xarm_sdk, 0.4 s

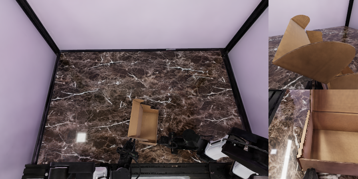R 141 -65 25, 10 89 -45, 99 -11 0, 3. L 158 66 111, 93 -35 -8, -35 -94 -2, 3. Camera 40 58 908, 42 0 -91, -1 -100 -1
right.set_servo_cartesian([141.3, -65.2, 25.2, -180.0, -63.5, 83.6])
right.set_gripper_position(25)
left.set_servo_cartesian([158.0, 65.7, 110.6, -166.5, -85.1, -33.9])
left.set_gripper_position(28)

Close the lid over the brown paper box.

right.set_servo_cartesian([146.0, -67.1, 23.9, -179.2, -63.0, 80.9])
right.set_gripper_position(16)
left.set_servo_cartesian([155.3, 51.9, 113.2, -171.0, -85.4, -29.9])
left.set_gripper_position(25)
